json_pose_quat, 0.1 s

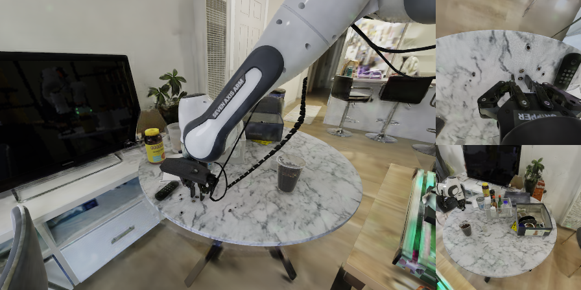R 550 403 15, 0 2 -100, 90 43 1, 34. Camera 158 645 442, 68 -58 -45, -65 -76 0
{"arm": {"position": [0.550, 0.403, 0.015], "rotation": [0.005, -0.534, -0.845, -0.010], "gripper": 0.034}}

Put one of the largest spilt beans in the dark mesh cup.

{"arm": {"position": [0.552, 0.401, 0.023], "rotation": [0.002, -0.538, -0.843, 0.002], "gripper": 0.033}}
